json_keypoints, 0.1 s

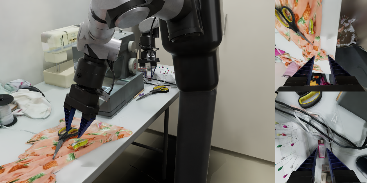R 256 -439 13, -14 25 -96, 92 40 -3, 35. L 281 393 121, 21 22 -95, -93 34 -13, 49. Camera -129 1082 586, 26 -88 -39, -96 -28 0
{"right": {"points": [273.2, -468.7, 128.1, 231.0, -449.5, 14.0, 281.2, -427.6, 12.3]}, "left": {"points": [255.5, 366.6, 235.4, 248.7, 404.9, 116.7, 313.2, 381.5, 125.7]}}

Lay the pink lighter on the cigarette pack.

{"right": {"points": [273.3, -468.2, 128.1, 232.8, -448.7, 14.0, 279.0, -428.4, 12.3]}, "left": {"points": [255.5, 366.7, 235.5, 248.2, 405.1, 116.7, 313.8, 381.4, 125.8]}}
